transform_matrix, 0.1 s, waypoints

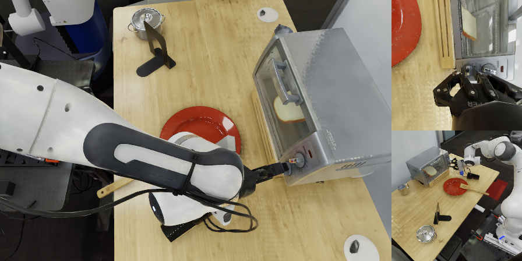R 802 -227 120, 86 33 -38, 41 -3 91, 33. Camera 580 -418 747, 1 44 -90, 100 -2 0
matrix: -0.290 0.413 0.863 0.802 0.943 -0.030 0.331 -0.227 0.163 0.910 -0.380 0.120; gripper: 0.033

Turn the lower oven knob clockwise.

matrix: -0.290 0.409 0.865 0.806 0.943 -0.029 0.330 -0.229 0.161 0.912 -0.378 0.118
